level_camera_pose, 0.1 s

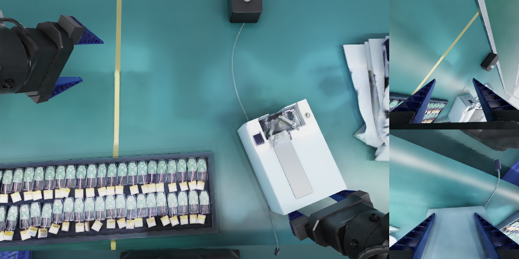R 246 670 -39, -17 96 22, -92 -7 -38, 84. L -175 556 211, 38 85 37, 55 -53 64, 82. Camera 699, 3 99 16, 100 -3 0
R561667240483596522408493462084 L456639303538585537555447564082

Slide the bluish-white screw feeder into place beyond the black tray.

R561666242483596523408493461084 L456639303538585537555447564083
